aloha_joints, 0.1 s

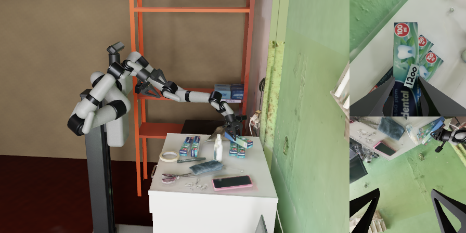R joints 43 72 127 -140 30 -39 -90, 278 -246 394, 78 1 -62, 28 88 37, 89. L joints -42 -7 -19 -58 -16 48 -48, 653 -10 70, 36 -46 -81, -78 -62 1, 33. Camera 511 -1747 819, -11 93 -34, 99 12 0
[-0.730, -0.115, -0.340, -1.006, -0.277, 0.843, -0.831, 0.37, 0.752, 1.261, 2.210, -2.443, 0.517, -0.689, -1.568, 0.99]

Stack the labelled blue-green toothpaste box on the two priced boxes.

[-0.723, -0.108, -0.347, -1.016, -0.272, 0.848, -0.829, 0.32, 0.752, 1.261, 2.210, -2.443, 0.517, -0.689, -1.568, 0.99]
